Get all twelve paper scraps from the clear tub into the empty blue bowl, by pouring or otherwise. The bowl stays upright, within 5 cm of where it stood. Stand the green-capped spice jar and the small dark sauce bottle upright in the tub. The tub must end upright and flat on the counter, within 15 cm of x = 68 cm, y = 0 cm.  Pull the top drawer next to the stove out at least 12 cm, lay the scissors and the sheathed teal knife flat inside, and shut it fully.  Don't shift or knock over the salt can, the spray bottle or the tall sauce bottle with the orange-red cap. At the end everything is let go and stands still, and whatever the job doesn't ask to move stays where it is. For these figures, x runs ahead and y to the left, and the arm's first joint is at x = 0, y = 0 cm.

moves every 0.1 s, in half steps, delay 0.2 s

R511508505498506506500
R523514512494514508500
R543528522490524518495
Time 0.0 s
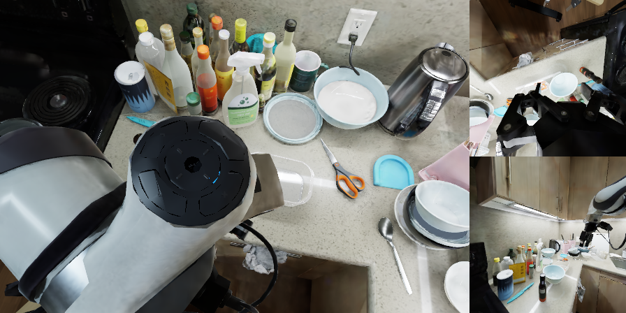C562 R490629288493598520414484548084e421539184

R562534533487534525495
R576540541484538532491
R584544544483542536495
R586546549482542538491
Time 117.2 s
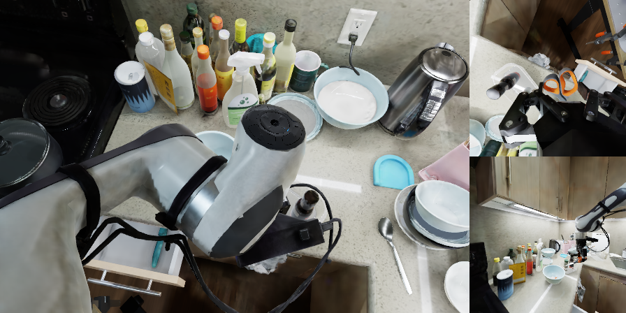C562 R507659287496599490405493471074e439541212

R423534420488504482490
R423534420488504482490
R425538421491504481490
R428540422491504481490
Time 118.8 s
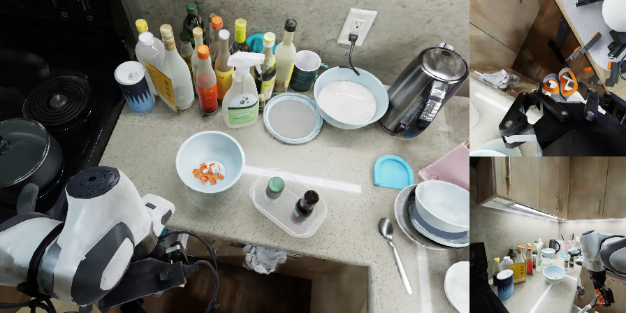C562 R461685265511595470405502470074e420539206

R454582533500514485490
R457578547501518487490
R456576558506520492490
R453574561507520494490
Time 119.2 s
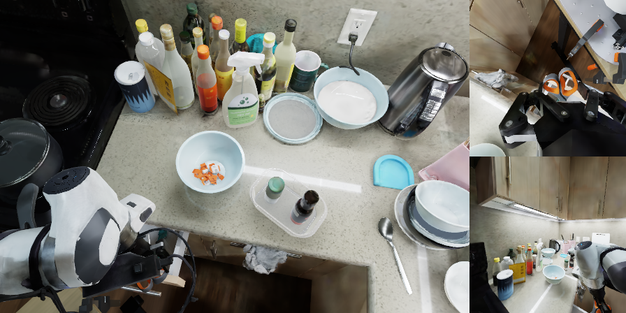C562 R453694269520592467404511473074e429541216

R449572559510520496490
R450570557514522497490
R450568553522522500490
R449570550530522506490
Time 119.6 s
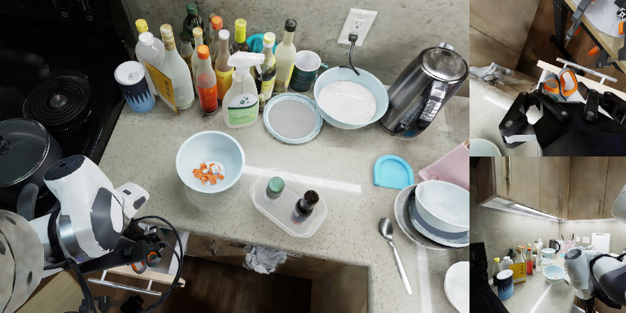C562 R447703279520593469403515481074e442547228

R446570540537520511490
R444568531542520513490
R447562519541518515490
R446556505539518516490
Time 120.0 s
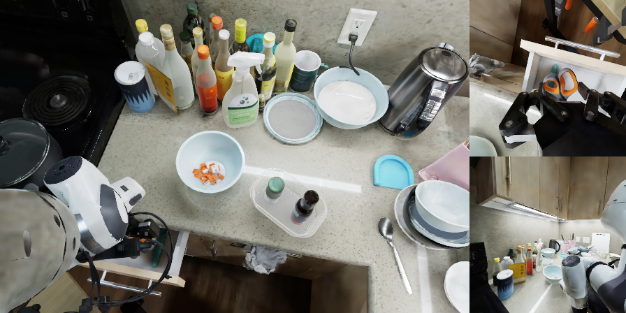C562 R440711290515597482401514492074e447552236

R448546494532514516490
R452538486528512516490
R454530485524510516490
R458526487520510515490
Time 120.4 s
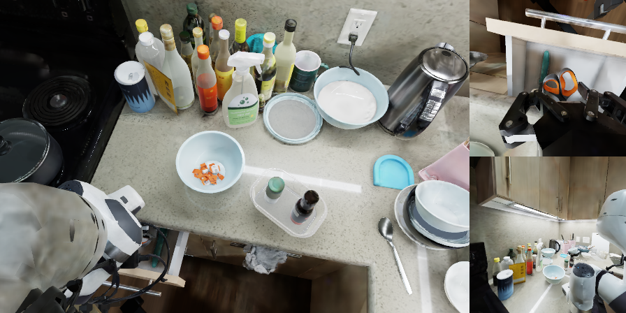C562 R435719295509600501400509501074e449557243

R460526488517508516490
R458526487515508517490
R459530483512508518490
R461532479510506517490
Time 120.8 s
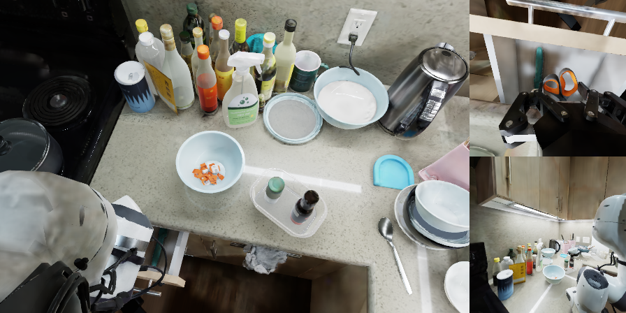C562 R432723296507599512400507505074e448561248

R462530476506506518490
R470524474503506514490
R473520471499504513490
R474518468498502510490
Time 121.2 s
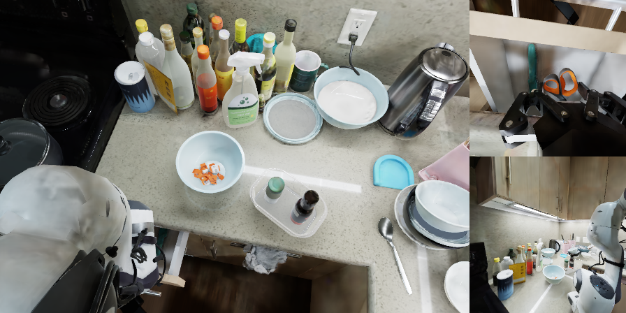C562 R430728298503598520400502507074e452566251

R475518466499502508490
R475518466497502507490
R476514464496502509490
R478508465496500509490
